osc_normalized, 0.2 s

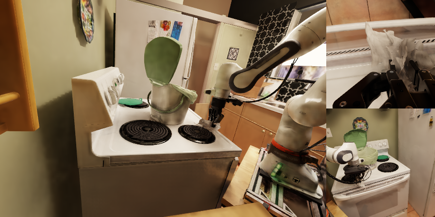R 330 65 18, -1 0 -100, -74 68 1, 24. Camera 100 811 305, 61 -73 -30, -73 -67 13

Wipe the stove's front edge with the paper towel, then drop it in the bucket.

[-0.033, 0.019, 0.001, 0.000, 0.000, 0.000, 1.00]
